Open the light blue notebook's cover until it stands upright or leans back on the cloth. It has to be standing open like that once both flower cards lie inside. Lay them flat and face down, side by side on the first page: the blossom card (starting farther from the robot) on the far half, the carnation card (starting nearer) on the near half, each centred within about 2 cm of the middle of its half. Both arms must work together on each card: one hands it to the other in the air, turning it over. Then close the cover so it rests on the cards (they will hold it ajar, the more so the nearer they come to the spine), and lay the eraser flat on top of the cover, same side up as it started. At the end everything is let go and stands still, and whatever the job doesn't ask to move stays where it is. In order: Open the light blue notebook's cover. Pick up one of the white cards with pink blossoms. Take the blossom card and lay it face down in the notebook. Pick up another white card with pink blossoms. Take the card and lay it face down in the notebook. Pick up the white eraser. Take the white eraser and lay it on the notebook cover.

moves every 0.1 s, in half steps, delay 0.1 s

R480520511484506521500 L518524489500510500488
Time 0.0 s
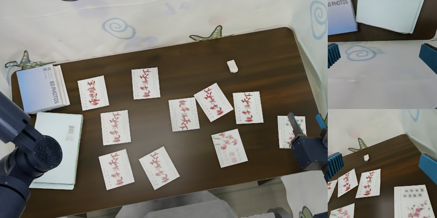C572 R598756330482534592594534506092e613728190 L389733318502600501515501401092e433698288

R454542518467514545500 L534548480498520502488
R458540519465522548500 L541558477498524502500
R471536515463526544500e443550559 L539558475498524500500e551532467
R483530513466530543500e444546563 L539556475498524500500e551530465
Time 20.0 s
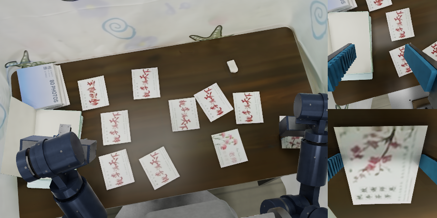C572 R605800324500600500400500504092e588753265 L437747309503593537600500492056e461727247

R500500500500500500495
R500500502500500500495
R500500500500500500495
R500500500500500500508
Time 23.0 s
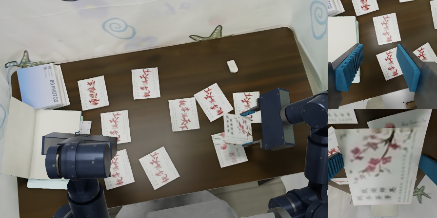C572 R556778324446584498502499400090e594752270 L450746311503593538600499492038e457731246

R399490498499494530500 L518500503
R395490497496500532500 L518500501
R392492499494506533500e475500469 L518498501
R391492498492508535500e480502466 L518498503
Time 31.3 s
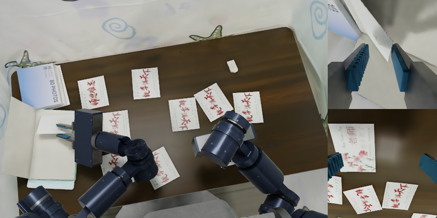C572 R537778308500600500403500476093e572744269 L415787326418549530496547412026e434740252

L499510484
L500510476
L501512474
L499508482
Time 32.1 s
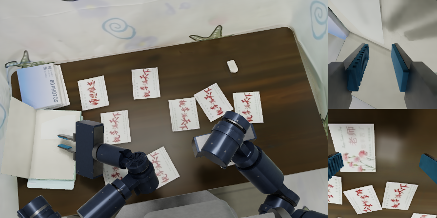C572 R537778308500600500403500476093e572744269 L416789318419549531496548412026e432744246

L504494487
L523468488
L539442489
L527462495
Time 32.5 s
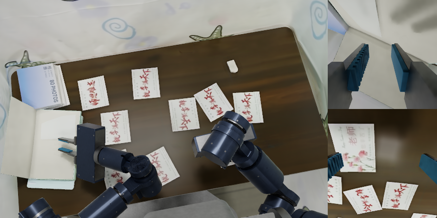C572 R537778308500600500403500476093e572744269 L418784315418549530496547412026e433744244

L506492499
hold
hold
L496488497509486481500
L492476497517472460500
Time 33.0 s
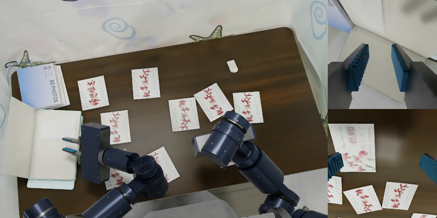C572 R537778308500600500403500476093e573744269 L422780314420551530499549413026e435744245

L492474497520470455500
Re517502517 L496472499520470457500
Re520502522 L501470496518468457529
L509468496518470457529
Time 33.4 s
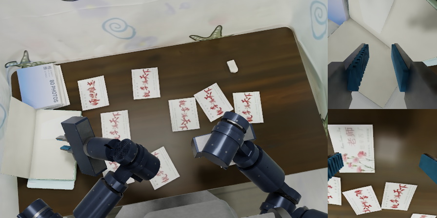C572 R537778308499600500403499476093e574744270 L420774314433571522534555424034e435743246

R530506505 L517462495520470457512
R557510510 L521460494520468457500e543484500
R567512512 L528460493518470457500e549480499
R567512512e564518516 L532458492518470457500
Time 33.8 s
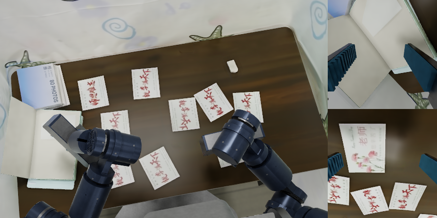C572 R544779310499600501403500476093e579746271 L423766313455587521568548445055e440741247

R540508505e548510517 L534456492520470457500
R512502500 L534454492520470457500
L534456492518470457500
L534456492518472457500
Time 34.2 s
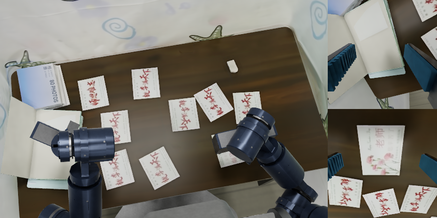C572 R551781311500600501403500476093e586748273 L430756311479594527591529469055e449736248

L532456492518472457500
L532454494518470457500
Re514500513 L521474496511482476500e512490500
Re512500510 L506494499503496494500e494504501
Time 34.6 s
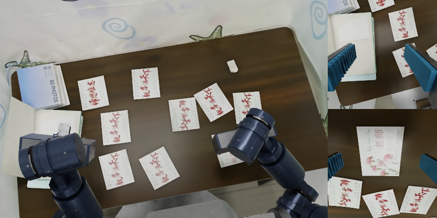C572 R551781311500600500403500476093e586748273 L436747309502593537600501491055e457730248

hold
hold
hold
hold
hold
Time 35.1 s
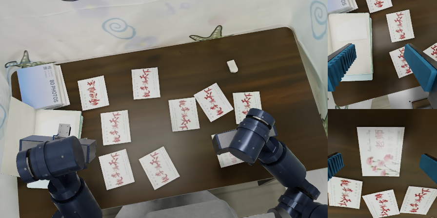C572 R551781311500600500403500476093e587748274 L437747309503593538600500492055e457730248

hold
hold
R500536502501500492500
R504574503504500487500
R504570501503500492500
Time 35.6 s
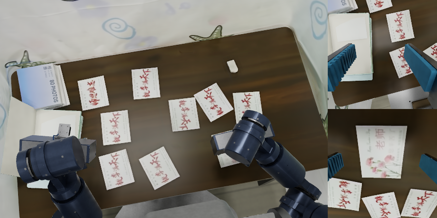C572 R551783311502600501403502476093e588748274 L437747309503593538600500492055e457730248

R502560500
R502536500
R502516498
R500506500
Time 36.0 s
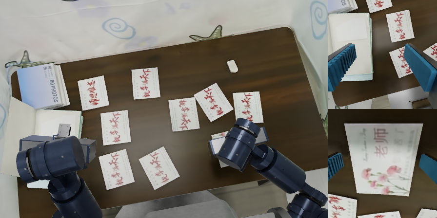C572 R552796311506600502403506476093e593751270 L437747309503593538600500492055e457730248

hold
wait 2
R500502498
R500504498
R498506500
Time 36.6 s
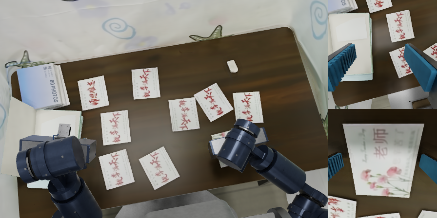C572 R552797311506600502403506476093e593751270 L437747309503593538600500492055e457730248

R498506500
R500504500
R500504500
R500506500
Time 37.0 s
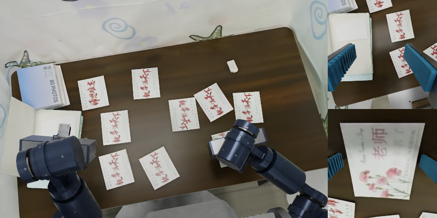C572 R552798311506600502403506476093e593751269 L437747309503593538600500492055e457730248

R498506498
hold
R500502500
R500504500
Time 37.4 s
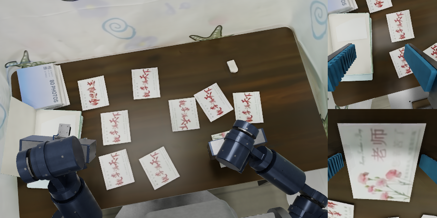C572 R552799311506600502403506476093e594751269 L437747309503593538600500492055e457730248

hold
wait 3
R502500500
R504500501
R504502501
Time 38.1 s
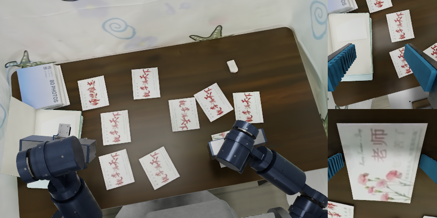C572 R552799311506600502403506476093e594751269 L437747309503593538600500492055e457730248

R504502501
R506500501
R506500501
R504502501500498502500
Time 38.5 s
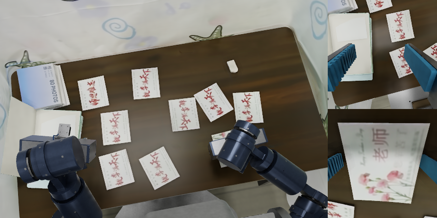C572 R552799311505600502403506475093e595751269 L437747309503593538600500492055e457730248

R504502503497498504500
R504502501497500504500
R502502500499500506500
R504504501499500506500
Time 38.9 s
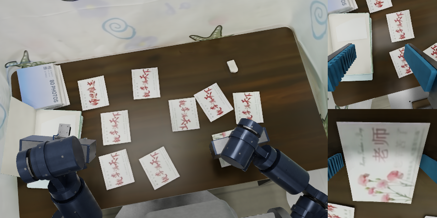C572 R553800312503600501403503475093e596751269 L437747309503593538600500492055e457730248

R504502501499500504500
hold
hold
hold
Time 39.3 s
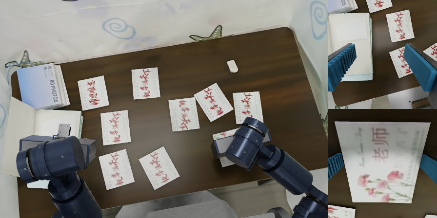C572 R553800312500600501403500475093e598752268 L437747309503593538600500492055e457730248

hold
R500500500500500502495
R500500500500500502495
R500500500500500500494
R500500500500500500495
R500500500500500500495
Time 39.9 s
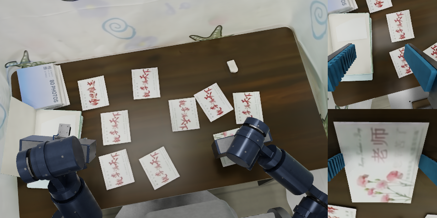C572 R553800312499600501403500475090e598752268 L437747309503593538600500492055e457730248

R500500500500500500507
hold
R500488500
R500476500
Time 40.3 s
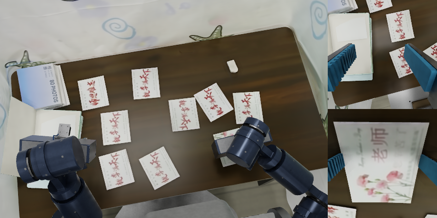C572 R554800312500600501403500475090e598752268 L437747309503593538600500492055e457730248

R500472500
R500470502
R500484500
R498496500
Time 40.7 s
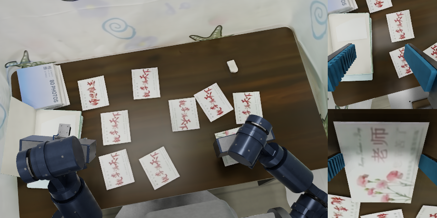C572 R554795312500600501403500475090e596751269 L437747309503593538600500492055e457730248

hold
hold
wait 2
R483486503505468507500 L510500502500500500481
R464472506510434514500 L520498504500500500481
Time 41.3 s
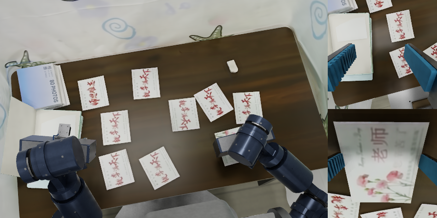C572 R553794312499600501405499470090e597751270 L437747309503593538600500492049e457730248

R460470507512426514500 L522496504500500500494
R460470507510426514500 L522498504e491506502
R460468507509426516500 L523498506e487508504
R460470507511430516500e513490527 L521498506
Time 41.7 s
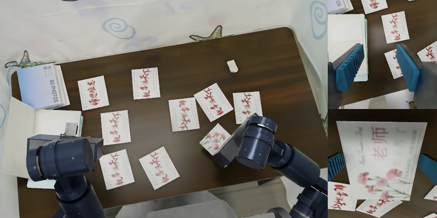C572 R545788312488599504431494428090e600750276 L442746310503593538600499493037e457730247

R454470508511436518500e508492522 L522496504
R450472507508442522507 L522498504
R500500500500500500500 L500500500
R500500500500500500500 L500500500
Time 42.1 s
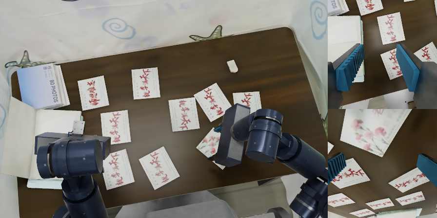C572 R536782314473596502472494404086e603747282 L446746311503593537600500492037e457730247

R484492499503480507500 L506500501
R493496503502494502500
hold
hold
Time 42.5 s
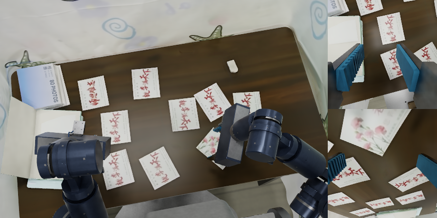C572 R535781314472596502476495403086e603747282 L446746311503593537600500492037e457730247

R511508498499514492514
R521514498499528484507
R521516496498530479500
R521516496498530479500
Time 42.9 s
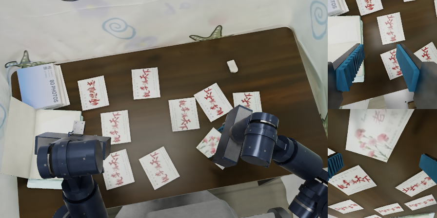C572 R538783314480598505463497407093e601747281 L446746311503593537600500492037e457730247

R521514496500530480500
R521516496500530480500
R519518495499526482500
R515518495499522486500
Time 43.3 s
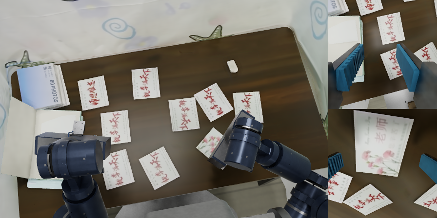C572 R543787313496600506442503418093e595747280 L446746311503593537600500492037e457730247

R511526498498516489500
R504530499499506496500
R500532498
R500532500
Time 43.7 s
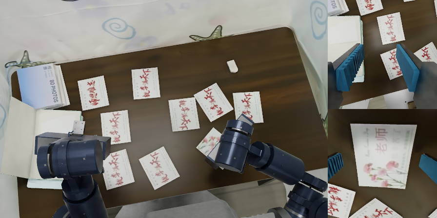C572 R544791312503600505435506424093e593748278 L446746311503593537600500492037e457730247

R502524500
R502516500
R500508500
hold
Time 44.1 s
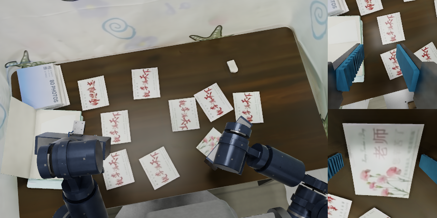C572 R545797312503600505435506424093e595748277 L446746311503593537600500492037e457730247

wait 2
R500502500
R500504500
R498504498
R498504500
R500506500
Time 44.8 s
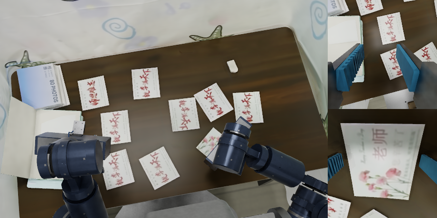C572 R544797312503600505435506424093e595749277 L446746311503593537600500492037e457730247

R500506500
R500504498
R500504500
R500504500
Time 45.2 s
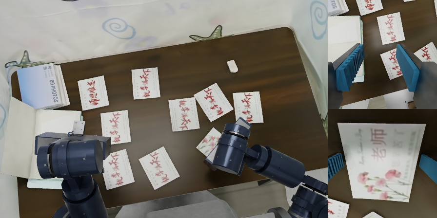C572 R544799312503600505435506424093e596749276 L446746311503593537600500492037e457730247

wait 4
R502500502
R502502502
R504502503
R503500505
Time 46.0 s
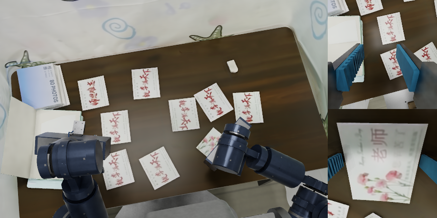C572 R544799312503600505435506424093e596749276 L446746311503593537600500492037e457730247

R503500505
R503500505
R504502503498500502500
R504502503
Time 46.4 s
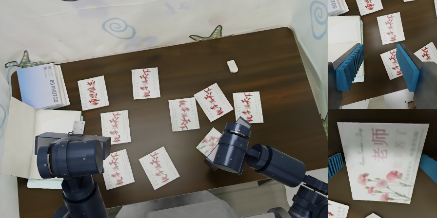C572 R545799312503600505435505424093e596749276 L446746311503593537600500492037e457730247

R504502503498500502500
R503504505495500503500
R503504505495502503500
R504502503497502504500
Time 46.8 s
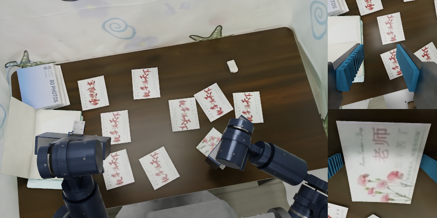C572 R545800313500600501436501423094e597749277 L446746311503593537600500492037e457730247

hold
R502500500
hold
hold
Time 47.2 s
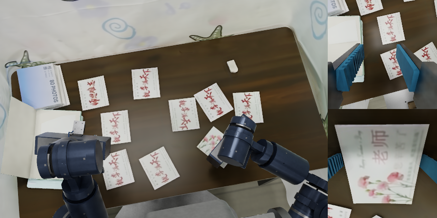C572 R545800313499600501435500424094e598749277 L446746311503593537600500492037e457730247

hold
hold
R500500500498500502500
hold
hold
hold
hold
hold
R500502500
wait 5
R498502500
hold
hold
hold
R500500500498500500495
R500500500498500500495
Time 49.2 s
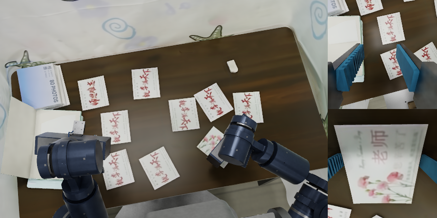C572 R546800313499600500434499424092e598749277 L446746311503593537600500492037e457730247

R500500500500500500495
R500500500500500500495
R500500500500500500495
R500500500500500500507
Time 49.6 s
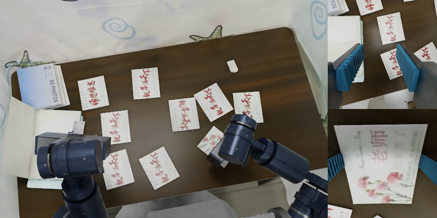C572 R546800313499600500434499424090e598749277 L446746311503593537600500492037e457730247

hold
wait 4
R500496500
R500492500
R500474500
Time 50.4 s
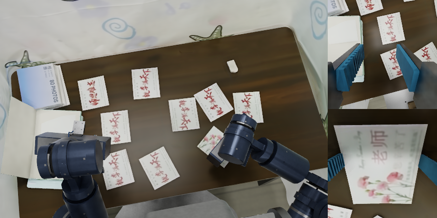C572 R546800313499600500434499424090e598749277 L446746311503593537600500492037e457730247

R500458500
R500474502
R500492502
hold
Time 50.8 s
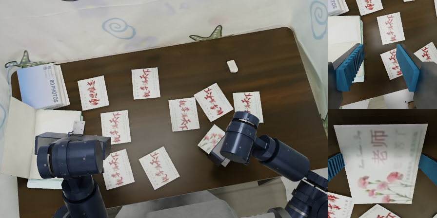C572 R546794313499600499435499424090e596748279 L446746311503593537600500492037e457730247

hold
R484486501502478509500 L506500501
R469470504505456515500 L512500502
R466466506507452516500 L514500503
R464466506507452516500 L514500501e489506504
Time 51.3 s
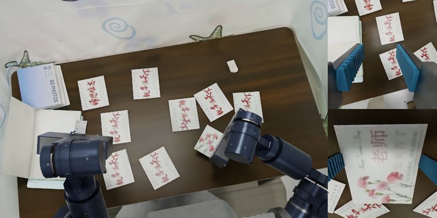C572 R541790313492600500452497412090e598747281 L448746311503593537600500492037e458730247

R464468506507454518500 L516500501e486508508
R462468507507454518500 L514498503
R460470507507460520500 L514498503
R456472506506468523500 L514500503
